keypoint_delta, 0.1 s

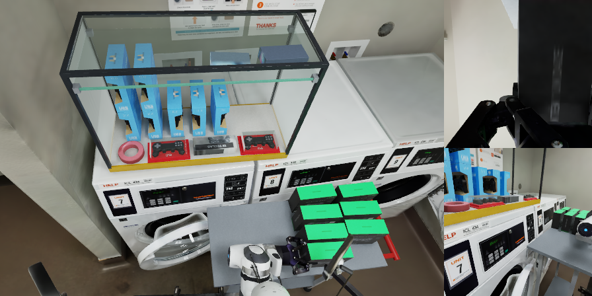R 435 1113 294, 98 16 8, -8 -1 100, 60. Camera 1028, 5 81 58, 100 -7 0

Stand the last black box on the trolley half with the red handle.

R511502497497494534505495454
